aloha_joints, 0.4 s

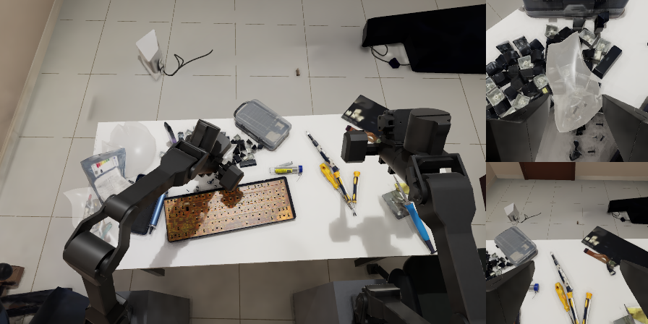R joints 1 69 74 -43 0 1, 351 -304 283, 78 1 -62, 1 -100 -1, 86. L joints -32 113 77 -22 6 10, 403 43 48, 40 -36 -85, -68 -73 -1, 49. Camera 13 4 900, 41 -2 -91, -4 -100 1
[-0.550, 1.980, 1.351, -0.389, 0.099, 0.171, 0.57, 0.016, 1.200, 1.287, -0.758, -0.001, 0.018, 1.00]

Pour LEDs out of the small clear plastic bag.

[-0.525, 1.923, 1.207, -0.227, 0.127, 0.185, 0.53, 0.016, 1.200, 1.287, -0.758, -0.001, 0.018, 1.00]
